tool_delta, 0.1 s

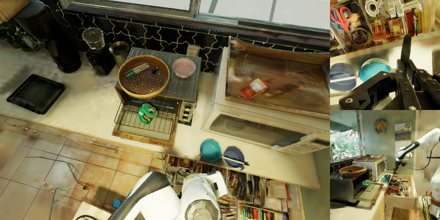R 118 702 60, 13 94 32, -87 -5 49, 11. Camera 882, 0 89 46, 100 0 0

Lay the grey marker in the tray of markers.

R517415524511496529489
